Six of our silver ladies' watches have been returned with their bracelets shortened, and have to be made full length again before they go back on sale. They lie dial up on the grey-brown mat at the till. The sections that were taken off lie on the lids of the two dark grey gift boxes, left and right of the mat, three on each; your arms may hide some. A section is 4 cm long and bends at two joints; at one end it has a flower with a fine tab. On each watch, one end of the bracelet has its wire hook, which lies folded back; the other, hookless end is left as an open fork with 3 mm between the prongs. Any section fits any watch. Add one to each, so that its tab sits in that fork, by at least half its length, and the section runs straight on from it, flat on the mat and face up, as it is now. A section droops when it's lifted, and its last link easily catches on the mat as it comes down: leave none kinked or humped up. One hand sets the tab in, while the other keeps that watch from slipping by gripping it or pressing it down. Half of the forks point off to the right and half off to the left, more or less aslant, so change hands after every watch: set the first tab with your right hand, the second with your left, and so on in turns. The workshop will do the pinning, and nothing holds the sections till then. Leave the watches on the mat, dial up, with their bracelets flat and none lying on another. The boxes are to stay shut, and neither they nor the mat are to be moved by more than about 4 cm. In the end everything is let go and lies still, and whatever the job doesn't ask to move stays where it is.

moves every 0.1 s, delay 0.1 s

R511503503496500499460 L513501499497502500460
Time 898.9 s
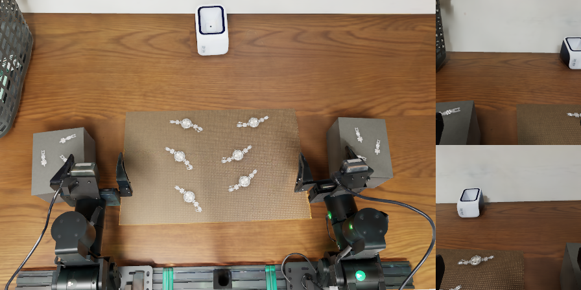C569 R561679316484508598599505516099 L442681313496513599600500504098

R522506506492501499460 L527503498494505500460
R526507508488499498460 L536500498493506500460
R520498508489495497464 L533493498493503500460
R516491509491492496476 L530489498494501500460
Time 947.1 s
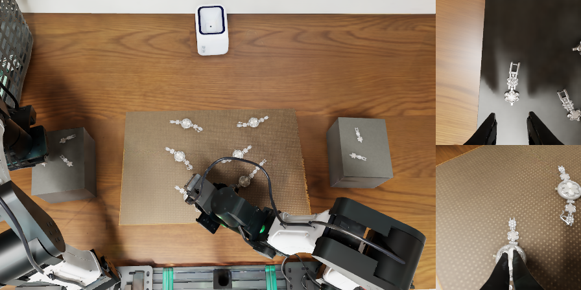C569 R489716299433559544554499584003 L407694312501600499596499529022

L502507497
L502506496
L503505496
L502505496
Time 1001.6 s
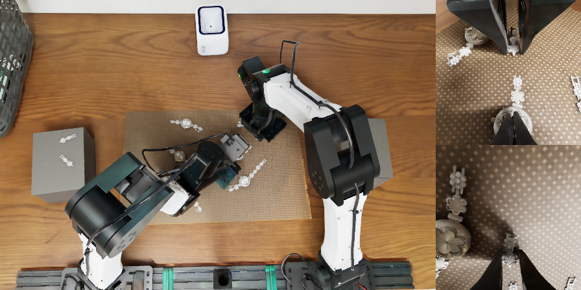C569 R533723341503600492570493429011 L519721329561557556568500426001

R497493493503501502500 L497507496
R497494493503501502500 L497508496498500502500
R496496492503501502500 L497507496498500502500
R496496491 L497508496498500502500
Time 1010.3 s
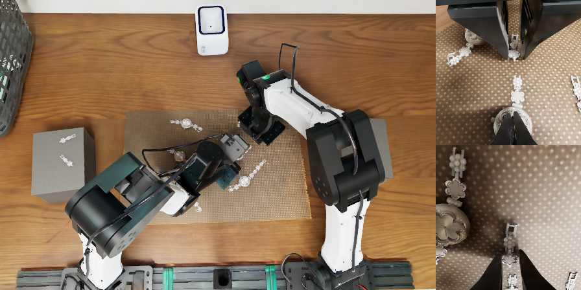C569 R532723340501600496571496429011 L519721329561557556568500427001

R496498493 L498507496
R496498493 L498507496
R496498493 L498507496
R497499495 L498507496
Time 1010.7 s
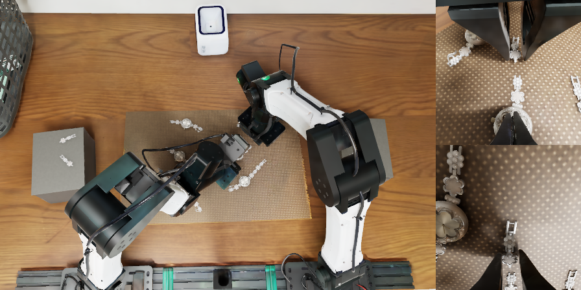C569 R532723339501600496570497429011 L519721329561557556568500427001

R498500497 L498507496
L498507496
L498507496
L498507496
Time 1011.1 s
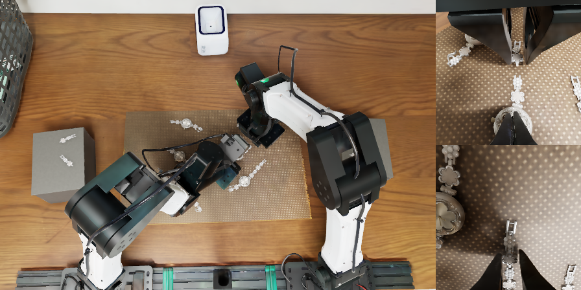C569 R531722338501600497570497428011 L519721329561557556568500427001

L498507496
L498507496
L498507496
L498507496
R498501498 L498507496
R496501496 L498507496
R495501496 L498507496
R497501497 L498507496
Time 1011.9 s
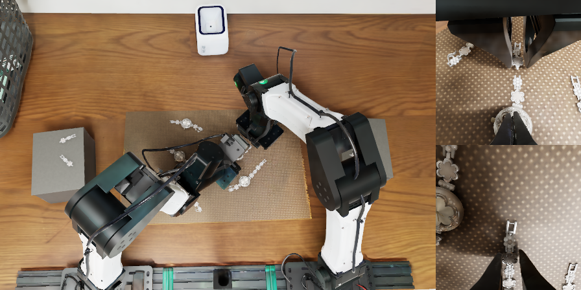C569 R530723337501600497570497429011 L519721329561557556568500427001

R499501499 L498507496
L498507496
L498507496
L498507496
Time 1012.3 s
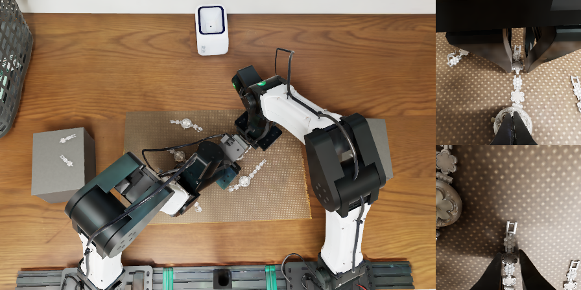C569 R530723337501600497570497429011 L519721329561557556568500427001

L498507496
L498507496
L498507496
L498507496
L498507496
R500502499499500499500 L498507496
R500503497 L498507496
R500503498 L498507496
R499503499 L498507496
R500503499 L498507496
R500503499 L498507496
R500503500 L498507496
R500503499 L498507496
R500503500 L498507496
R500503500 L498507496
R500503500 L498507496
R500502500 L498507496
R500502500 L498507496
R501502500 L498507496
R501502500 L498507496
R501502500 L498507496
R501502500 L498507496
L498507496
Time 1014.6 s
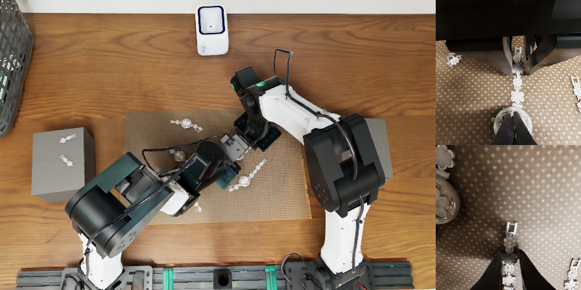C569 R529723336501600496570497429011 L519721329561557556568500427001

L498507496
L498507496
R500501501501500500500 L498507496
R500501502 L498507496
L498507496
L498507496
L498507496
L498507496
L498507496
L498507496
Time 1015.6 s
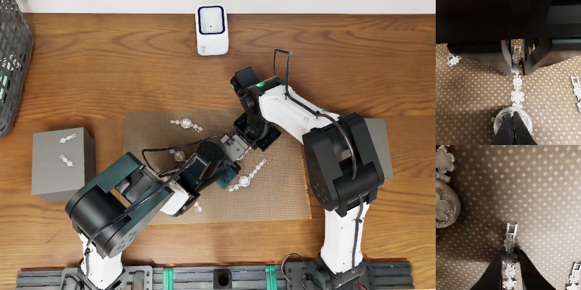C569 R530724337502600497570497429011 L519721329561557556568500427001

L498507496
L498507496
R500500499501500501533 L498507496
R500499499501500501533 L498507496
R501497498499500500517 L499504497
R497496502 L500501499
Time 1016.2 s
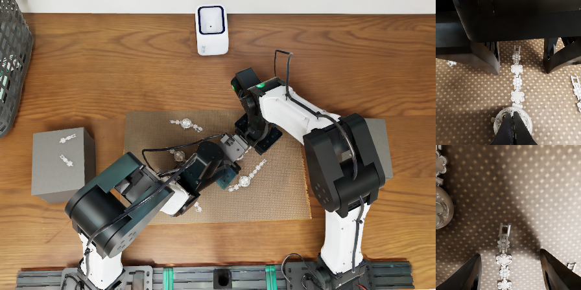C569 R531724336503600497570496429043 L519721329561557556568500427001

R496493503 L502497500
R496490504 L503494501
R497483505501500503500 L505488504
R497478506502500503500 L508481506
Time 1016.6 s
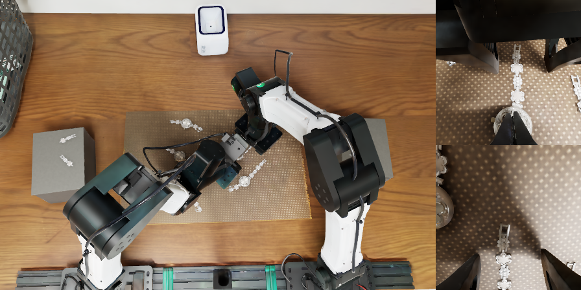C569 R531723336503600496570495429044 L519721329560559555568499427001

R496480506502500503500 L508481506
R495482507503500504500 L508482505503500497500
R495484507504500504500 L507483505503500497500
R495484506503500504500 L507484505503500497500
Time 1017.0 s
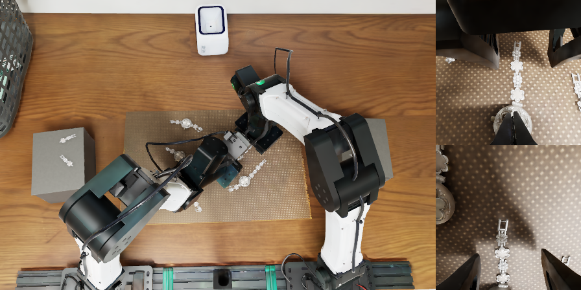C569 R531722336504600495570494429044 L519721329558562553568499427001

R496484506503500504500 L507483505503501496500
R495484506503500504500 L507483505503501496500
R496486506503500503500 L506484505503500497500
R497490505502500502500 L506484505503500497500
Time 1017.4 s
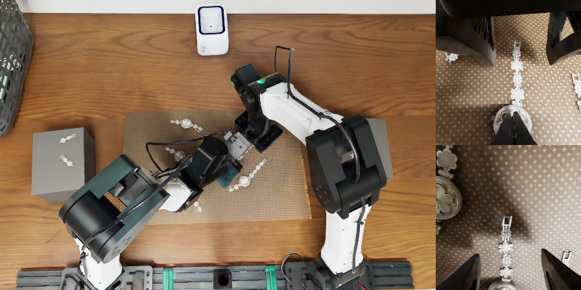C569 R530720337502600497570496429044 L519721328558562553568499427001

R499496502 L506485506503500497500
L505488506503500497500
L502494503
L500498502
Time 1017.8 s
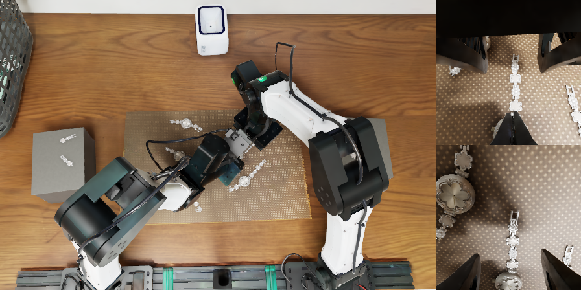C569 R529718337501600498570498429044 L520718329559560554568500426001

L500498501
L500498501
hold
hold
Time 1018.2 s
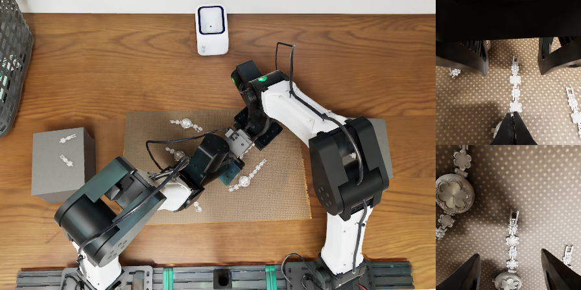C569 R529718337501600498570498429044 L521717330559560554568500426001

hold
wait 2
R502498501 L496488498
R503495502 L493476496
R504493504501497500500 L480472496498500501500
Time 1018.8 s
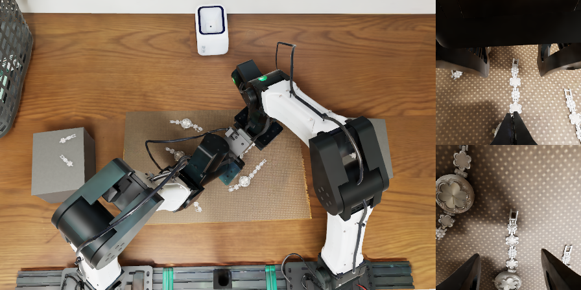C569 R530718337501600498570498428044 L520715329559559554568500426001

R504492505501494500500 L470476497497501503500
R504491504501491500500 L461484498496501505500
R502493504501493500500 L472494496497503504500
R501492503502490500462 L473498494495504505521
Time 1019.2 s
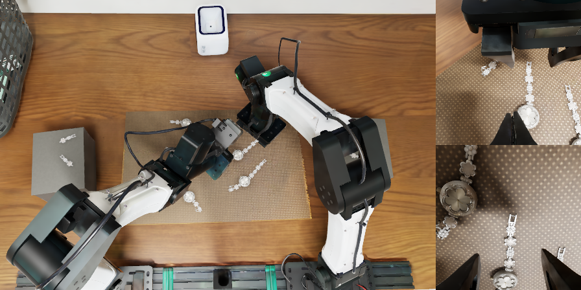C569 R531716339501600497573497432044 L512704330557561555570500428001

R501490503503486499462 L466502491492505508522
R501488504503483498485 L460495495492505509511
R501490504503486498500 L475489499497505505500
R498492503504486498500 L478484502498507504500
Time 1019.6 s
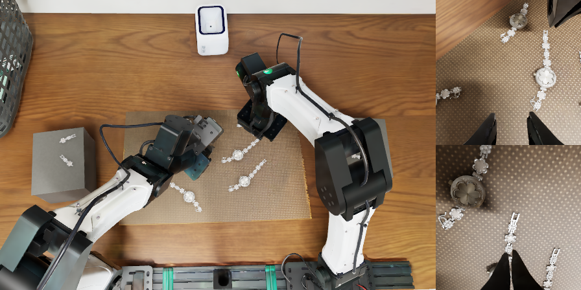C569 R531713339501600498581498441002 L499703327551571548570499428022

R495493500505485497500 L472486500495507506500
R492492499506482496500 L464484501495506507500
R494494498504486496500 L478485503499506504500
R491497496505485496500 L478486503498507504500
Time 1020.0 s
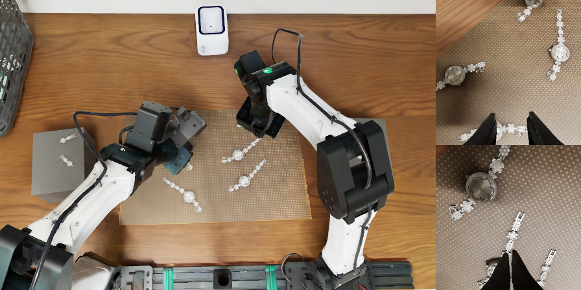C569 R530711340501600502588499452002 L488699327546578542569498428022

R490500496505484496500 L471489500495507506500
R487499494506482496500 L463487502495506507500
R492502491503486496500 L477489503498506504500
R493503490504486495500 L476491503498507505500
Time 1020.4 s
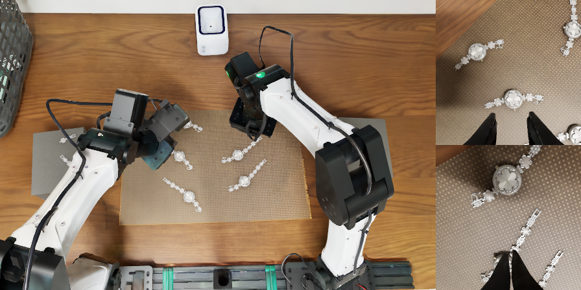C569 R526709340501600508594501465002 L477695327541584536568498427022

R491504491505485495500 L470494499495507506500
R488503489506483495500 L461495501494506507500
R492503490504487495500 L474499503496506505500
R493503490504487495500 L474501502495507505500
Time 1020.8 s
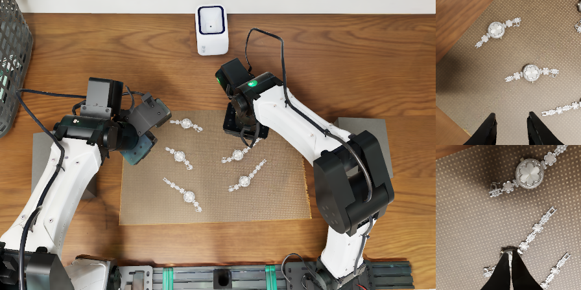C569 R521709338501599513598502479002 L466691326535588532567500426022

R492504492506486496500 L469501500492507507500
R489503490507484496500 L460500501492506508500
R488503488507482496500 L457500503493507509500
R488503489507482496500 L455501502493507510500
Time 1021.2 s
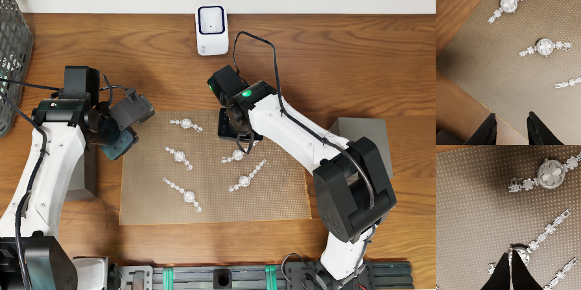C569 R517708337499598520600502493002 L456689326530592524565498424022

R489504489507482496500 L455502502492507510500
R488505489508482496500 L454504500492507511500
R488505488508482496500 L453505500491507511500
R489505488508483496500 L454506498491507511500
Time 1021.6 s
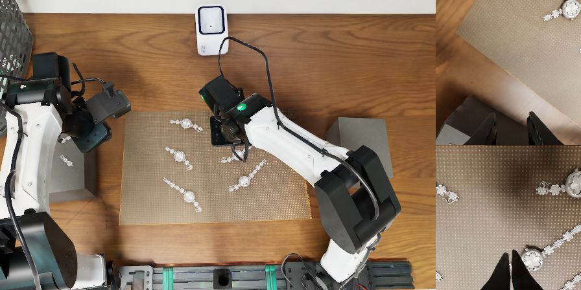C569 R511707336493595530599503513002 L439687327519597516562500422022

R489506488508483497500 L454508499491508511500
R488506488509483498500 L453509497490508510500
R489507487508483498500 L455510497490508510500
R488507486508482498500 L456516496490509510500
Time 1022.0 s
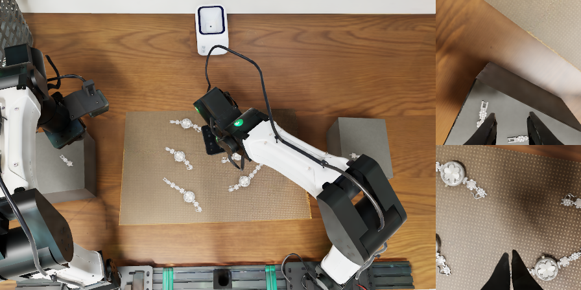C569 R506707334486591538596503529002 L425687327508599509559502419022

R486508487509481499500 L457521495490511510500
R488508487507484499500 L464521494490510507500
R487509485508482500500 L479519496492508504500
R483510484509480502500 L492517500495506502500
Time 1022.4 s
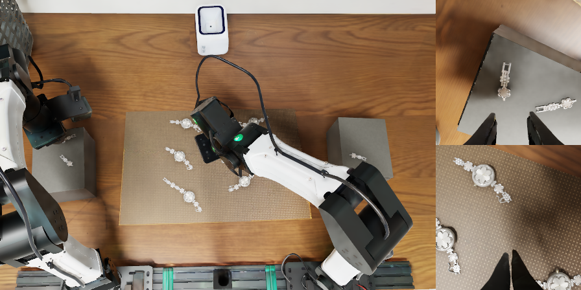C569 R501707333478587544590501543002 L415690326501600502553501415022

R479510481509477503500 L499516501496504500500
R478512479509475503500 L502518499495502499500
R477512478509475505500 L503518497494502498500
R477512477508474506500 L503517496494502498500
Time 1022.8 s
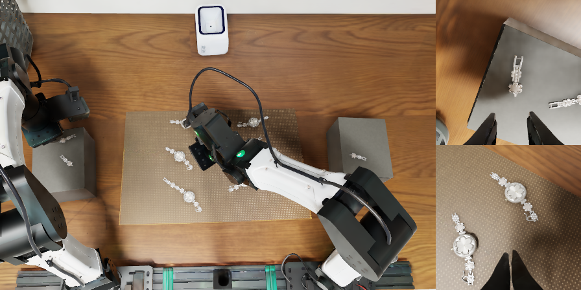C569 R494707332462577551580500560002 L413691327498600503551504414022

R485512478504481503500 L504517495494501497500
R487514479503482502500 L504516495494501497500
R486516481503483504500 L504516494494502497500
R486518482503483504500 L504516494494502497500
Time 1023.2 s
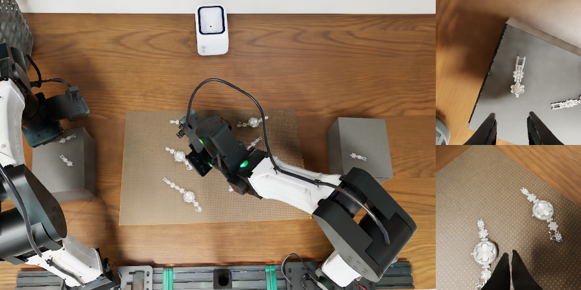C569 R488707330447568550568499573002 L413692328498600503551504414022

R492523482500487500500 L504514495494501498500
R497529483498488499500 L504508496496501498500
R498529486498489500500 L503504498
R498530487498489500500 L502501498
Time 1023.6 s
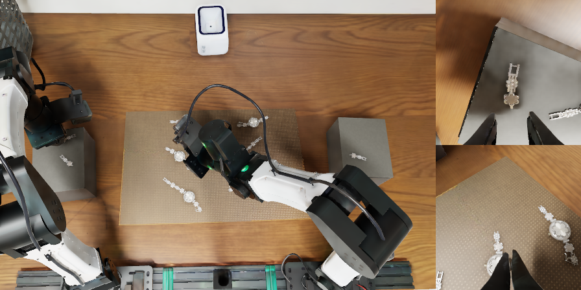C569 R484706329437561547559498581002 L413695327499600499550499414022

R501531488498490500500
R501530489498490501500
R502529488497491500500
R503526487496493498500
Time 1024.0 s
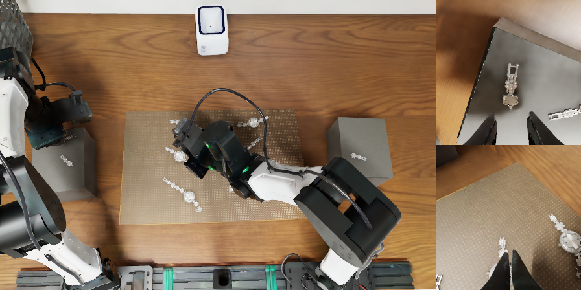C569 R482709329430557544552498586002 L413695327499600498550499414022

R504523487496495497500
R504520488496497498500
R505520489496498498500
R506521489496498497500
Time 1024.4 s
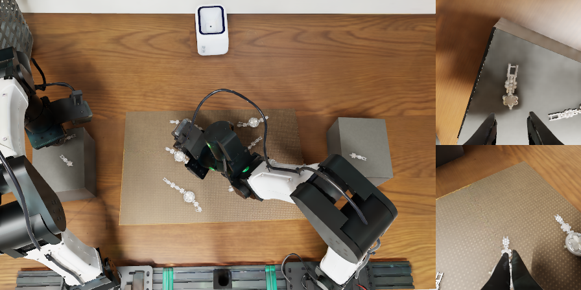C569 R481710329428556541549498587002 L413695327499600498550499413022

R505518492496498497500
R502509496
R501503498
hold
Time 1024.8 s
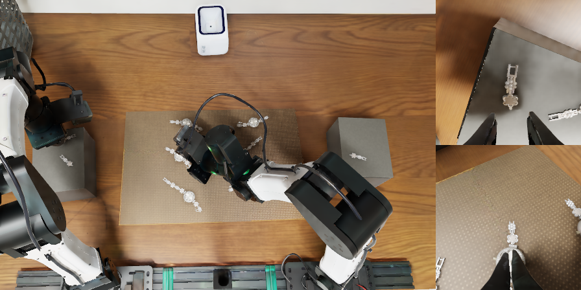C569 R483715326429559538547500588002 L413695327499600498550499413022

hold
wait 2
R497501502 L503503501500503500500
R495502504500499500500 L505506502500504500500
R493502505 L506508503500505500500
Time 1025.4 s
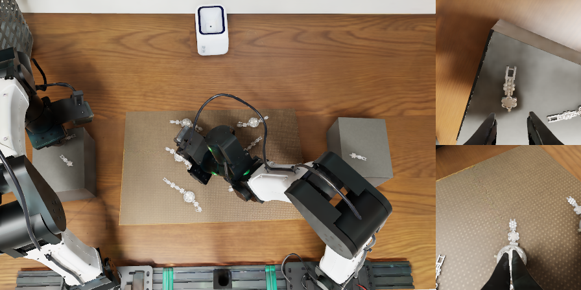C569 R483716326429560537547500588002 L414696326500600498549498413022

R492498506501498501500 L503505503501504500500
R490495507502498502500 L500504504502502501500
R490496508502499502500 L499503504
R491496507502499502500 L499502503
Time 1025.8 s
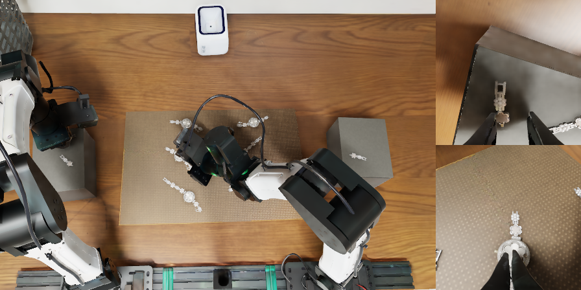C569 R483719325430562535546501589002 L416698326501600496546496411022

R492493507503499503500 L498502503
R492490508503500503500 L498502503
R493491507502500502500 L498503503
R493492506 L498504503
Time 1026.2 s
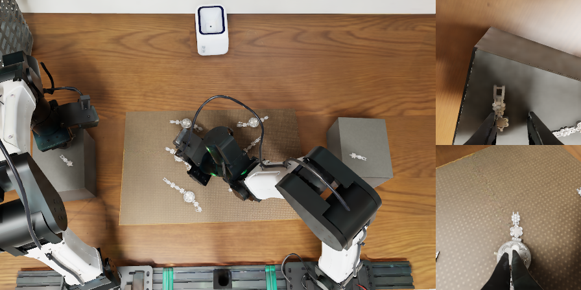C569 R482720326429561535545501589002 L416699326501600496545497411022

R493491507 L498504503
R495493505 L498504502
R497497502 L498504502
L498504502
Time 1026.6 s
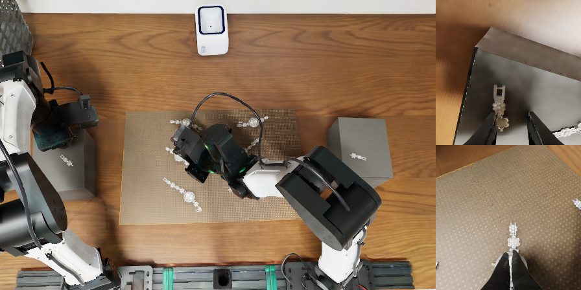C569 R481718327428560536545500589002 L416699326500600497545497411022

L498504502
L499504502
L498504502
L498504502
L498502502501500501494
L498501502501500501494
L499501501500500501488
L499501500500500500491
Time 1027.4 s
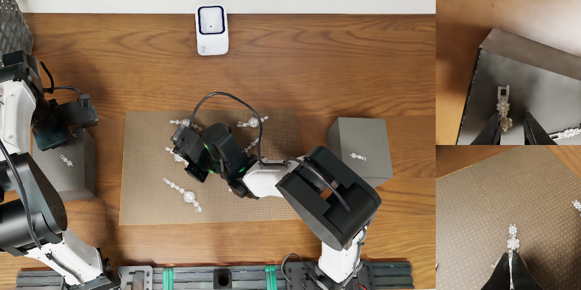C569 R481718327428560536545500589002 L416699327500600498545498411014

hold
L499501501
L499501501
hold
L500499499
L501496497
L500494498
L500493499
L501489500
L502486502
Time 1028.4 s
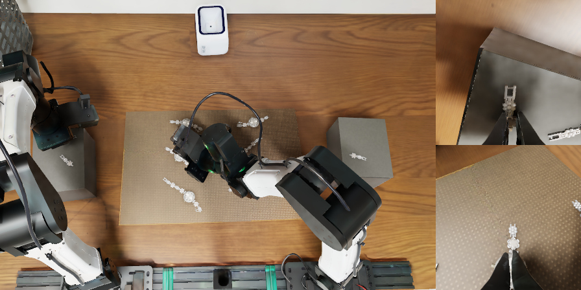C569 R481718327428560536545500589002 L416699327500600497545497411007

L501486504
L499486508504500502500
L498487508505500502500
L498488508504500502500
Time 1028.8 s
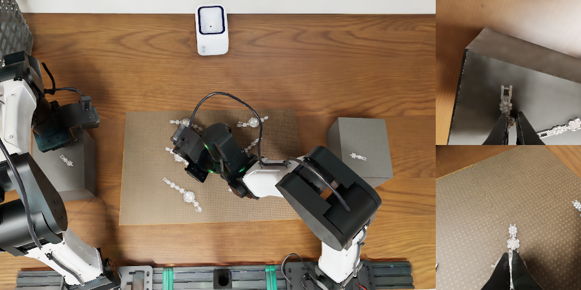C569 R481718327428560536545500589002 L417698325501600495545495411007

L498488508504500502500
L498488508504500502500
L498490506504499502500
L498492503503499501500
L499494502
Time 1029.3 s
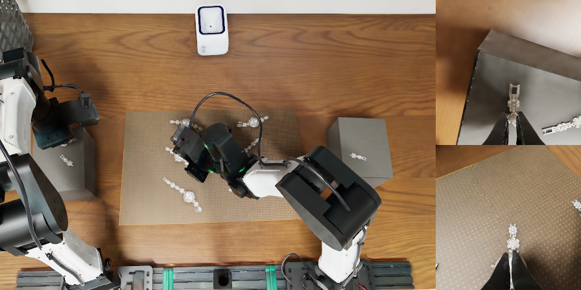C569 R481718327428560536545500589002 L417697327500600497544497410007

L499494502
L499495501
L499496501
hold
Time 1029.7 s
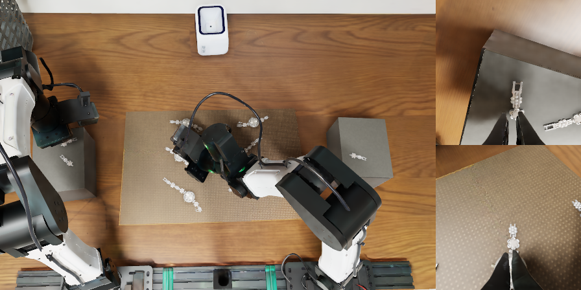C569 R481718327428560536545500589002 L417696327500600498545499410007

hold
hold
hold
L494497497500498500515
L489495496500497500515
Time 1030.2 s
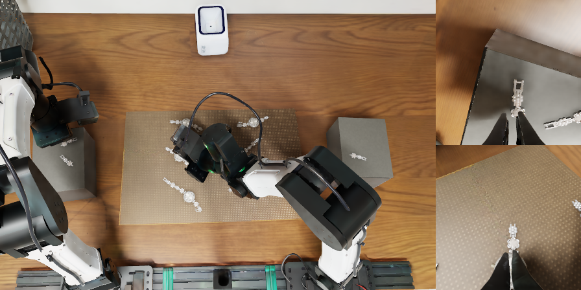C569 R481718327428560536545500589002 L417695327500600498545499411011

L486494496500497500508
L484494496500496500500
L488497497
L494502499
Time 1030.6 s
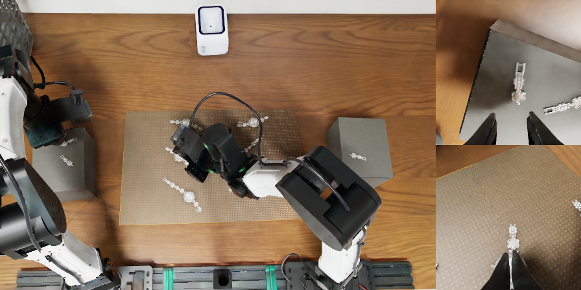C569 R481718327428560536545500589002 L414693326500600498548499412022

L499506500
L500508501
L502510500
L502512500
L502512499
L502512497
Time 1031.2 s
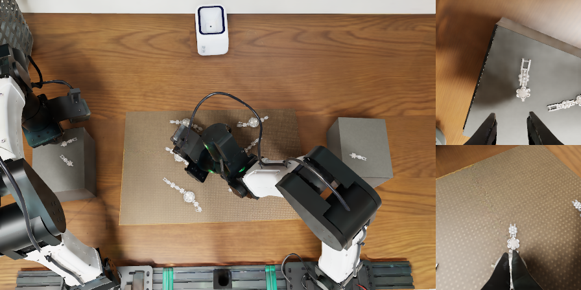C569 R481718327428560536545500589002 L413693327499600500549500413022

L503512496
L503512496
L503512496
L503512496
L503509497
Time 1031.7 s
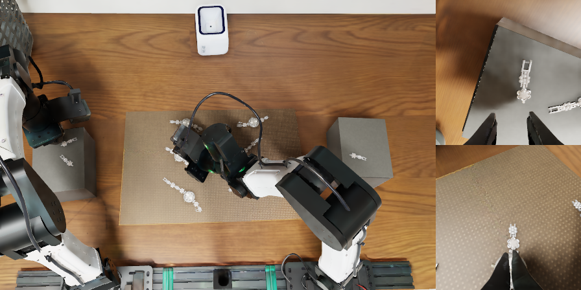C569 R481718327428560536545500589002 L413694327499600499549500413022

L502507499
L501505500
L500505499
L500504499
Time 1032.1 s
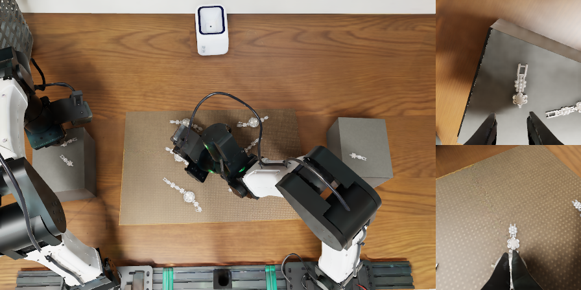C569 R481718327428560536545500589002 L414695326500600499549499413022

L500503500
hold
hold
hold
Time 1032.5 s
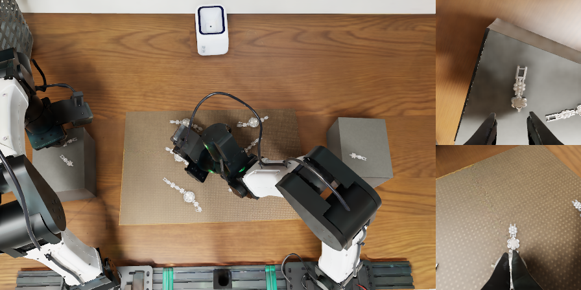C569 R481718327428560536545500589002 L414696326500600497549497413022

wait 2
L503502499501501501500
L506504499501502501500
L508505497500503500500
L507502496
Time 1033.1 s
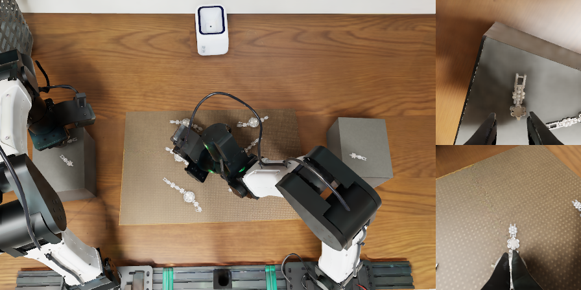C569 R481718327428560536545500589002 L415698326500600497547497412022

L504500498
L502500498
L501499499
L501499498
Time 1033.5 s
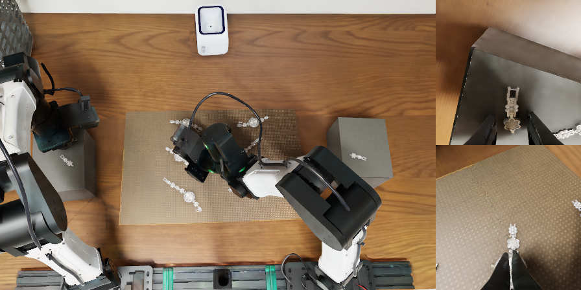C569 R481718327428560536545500589002 L416699326501600496546496412022

L501501498
L501502498
L501502498
L501501498
